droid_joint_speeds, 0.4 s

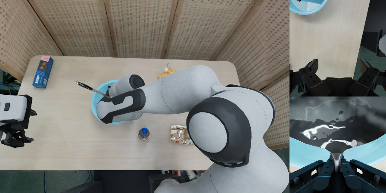R joints -31 34 54 -140 9 182 72, 505 29 95, 21 51 -84, -92 39 1, 2. L joints 0 -41 1 -153 -1 112 46, 329 249 319, -1 -3 -100, -100 -1 1, 85. Camera 162 -103 883, 38 -10 -92, -13 -99 5

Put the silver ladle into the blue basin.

[0.03, 0.20, -0.08, 0.04, -0.08, 0.08, -0.12, 1.00, 0.00, 0.00, 0.00, 0.00, 0.00, 0.00, 0.00, 0.00]
